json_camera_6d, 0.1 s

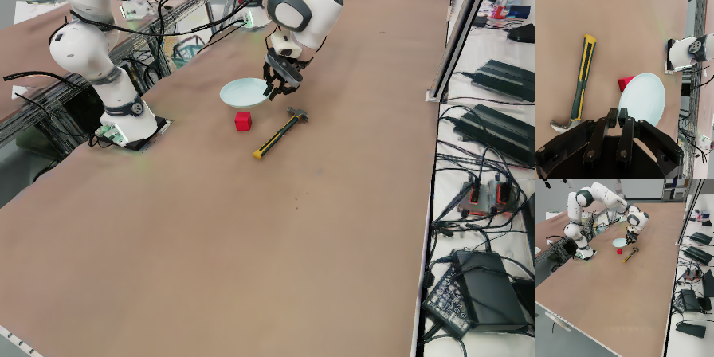R 8 -288 955, -43 42 80, -81 -57 -13, 4. Camera 646, -11 -66 -75
{"arm": {"position": [0.008, -0.288, 0.955], "rotation": [-0.402, 0.700, -0.590, -0.808, -0.575, -0.131], "gripper": 0.004}}

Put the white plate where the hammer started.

{"arm": {"position": [0.009, -0.326, 0.988], "rotation": [-0.549, 0.665, -0.507, -0.748, -0.661, -0.057], "gripper": 0.000}}
